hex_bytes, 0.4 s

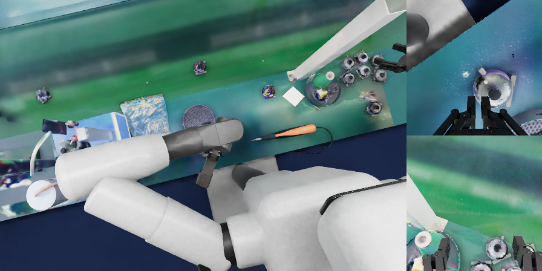R 582 636 296, -49 59 65, 81 3 58, 72. L 31 792 -16, -8 98 -19, -93 0 36, 7. Camera 835, 0 100 6, 100 0 0

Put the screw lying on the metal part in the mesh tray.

80080080080080080000084B8048817F680283AEAB
